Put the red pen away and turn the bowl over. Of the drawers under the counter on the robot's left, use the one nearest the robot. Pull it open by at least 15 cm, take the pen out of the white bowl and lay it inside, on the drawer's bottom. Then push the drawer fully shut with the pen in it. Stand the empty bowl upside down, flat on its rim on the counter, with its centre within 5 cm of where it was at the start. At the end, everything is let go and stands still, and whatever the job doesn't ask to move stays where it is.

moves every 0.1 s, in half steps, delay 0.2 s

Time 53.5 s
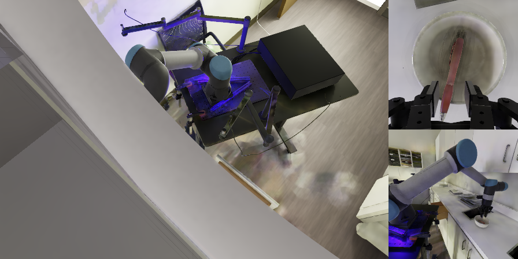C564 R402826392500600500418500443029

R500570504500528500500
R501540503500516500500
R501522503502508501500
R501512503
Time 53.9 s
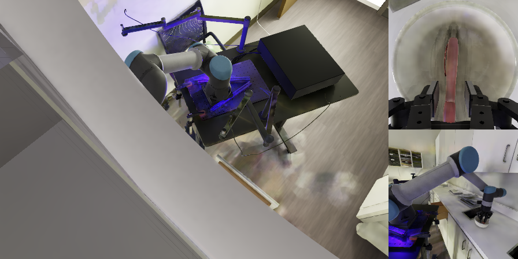C564 R402839392500600500409500459029

R501508503
hold
hold
hold
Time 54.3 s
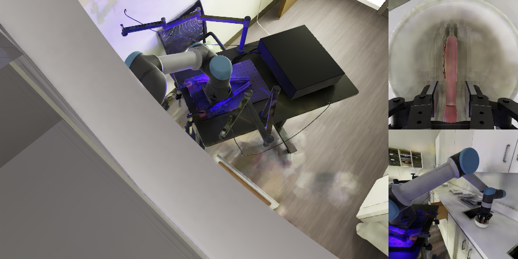C564 R401841392500600500408500462029

R501496498
R501496498
hold
hold
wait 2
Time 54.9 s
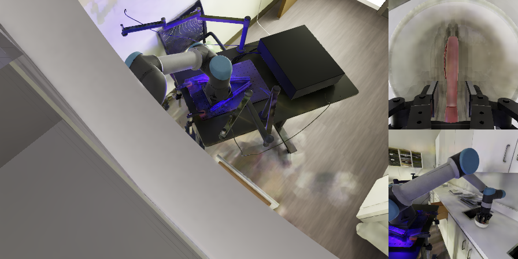C564 R402841392500600501408500461029

R498498499498500499472
R498498499498500499472
R498498499498500499472
hold
R498498499500502500487
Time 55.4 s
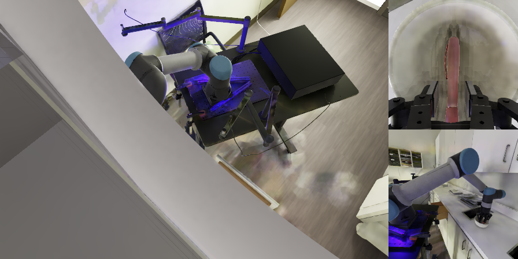C564 R402841392500600501408500461021

R497498501500502500489
R499500502500502500489
R499500502500500500489
hold
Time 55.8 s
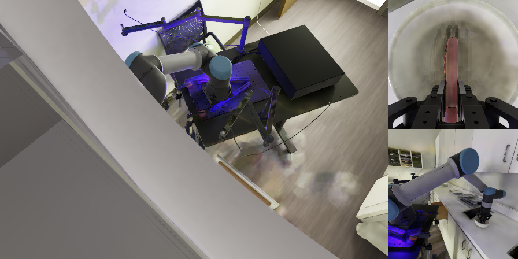C564 R402841392500600500408500461011

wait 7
R499458497
R499382497
R501342498
R501358498
R500394500
R500436500
